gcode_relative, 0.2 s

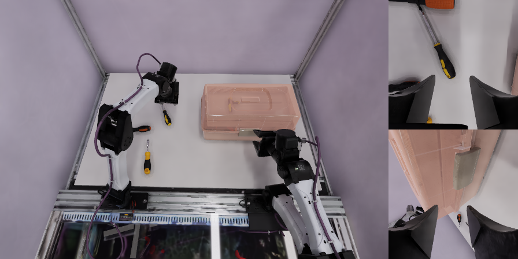R 224 -241 193, 81 6 -58, -58 -6 -82, 46. L 441 143 138, 51 -1 -86, -4 -100 -1, 56. Camera -205 -8 944, 52 2 -85, 3 -100 -1

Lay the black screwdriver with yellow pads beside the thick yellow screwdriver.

T1 G91 G1 X0.0 Y0.0 Z0.0 A0.0 B0.0 C0.0 S46.2
T2 G91 G1 X5.7 Y3.9 Z-6.4 A-0.7 B1.9 C4.5 S57.3
